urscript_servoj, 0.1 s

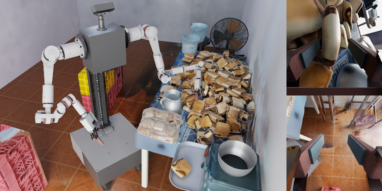R joints 125 -69 -90 -102 42 110 -24, 561 -303 272, 38 32 -87, 64 -77 0, 50. L joints -100 -78 24 -81 -49 109 35, 448 628 90, 60 -54 -59, 6 -71 70, 60. Torso joints 630. Base. Head 0 52. Camera 1572 -737 1324, -67 48 -56, 58 81 0
servoj([2.1818, -1.2068, -1.5685, -1.7889, 0.7383, 1.9204, -0.4158]) # right
rq_move(92) # right
servoj([-1.7476, -1.3662, 0.4191, -1.4221, -0.8559, 1.8971, 0.6134]) # left
rq_move(59) # left
set_torso([0.630])
set_base([0.000, 0.000, 0.0000])
set_head([-0.0003, 0.9089])

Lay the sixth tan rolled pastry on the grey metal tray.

rq_move(90) # right
servoj([-1.7485, -1.3698, 0.4215, -1.4221, -0.8536, 1.8927, 0.6134]) # left
rq_move(58) # left
set_base([0.000, 0.000, 0.0003])
set_head([-0.0001, 0.9061])
